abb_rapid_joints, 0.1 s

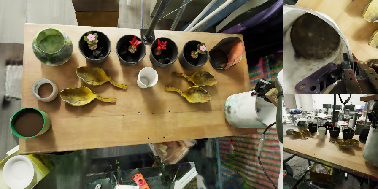R joints -23 30 -20 -77 10 106 1, 558 -431 214, 0 0 -100, 70 72 0, 4. Camera 444 211 842, 16 -21 -97, -2 -98 21
MoveAbsJ [-22.6,29.6,-20.1,-77.5,9.6,106.2,1.1], vmax, fine, tool0;
g_MoveTo 4.3;

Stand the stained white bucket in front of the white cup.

MoveAbsJ [-19.1,23.3,-19.9,-82.3,7.1,105.0,4.5], vmax, fine, tool0;
g_MoveTo 0.1;
